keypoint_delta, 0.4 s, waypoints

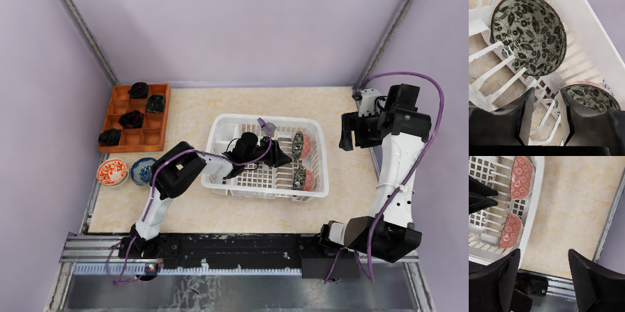R 337 670 418, -14 82 56, 98 5 19, 66. L 173 860 468, 92 22 32, 38 -65 -66, 33. Camera 947, -2 87 48, 100 3 0

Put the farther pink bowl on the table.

R500500500495500499504500501 L509486505502478500503483510
